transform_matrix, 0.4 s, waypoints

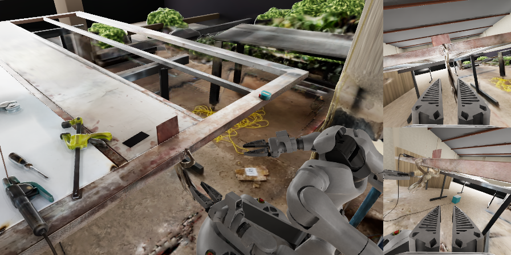R 373 -104 -163, 77 60 -22, 64 -73 24, 38. L 363 269 -144, 99 -12 3, -11 -97 -20, 49. Camera -136 821 641, 58 -60 -55, -72 -70 0
right matrix: 0.017 0.642 0.766 0.373 0.328 -0.728 0.603 -0.104 0.945 0.241 -0.223 -0.163; gripper: 0.038
left matrix: -0.054 -0.111 0.992 0.363 -0.199 -0.973 -0.120 0.269 0.979 -0.204 0.030 -0.144; gripper: 0.049

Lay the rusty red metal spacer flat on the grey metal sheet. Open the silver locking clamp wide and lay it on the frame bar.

right matrix: -0.279 0.828 0.486 0.383 0.343 -0.387 0.856 -0.017 0.897 0.406 -0.176 -0.079; gripper: 0.040
left matrix: -0.172 -0.130 0.977 0.386 -0.234 -0.958 -0.168 0.270 0.957 -0.257 0.134 -0.095; gripper: 0.050
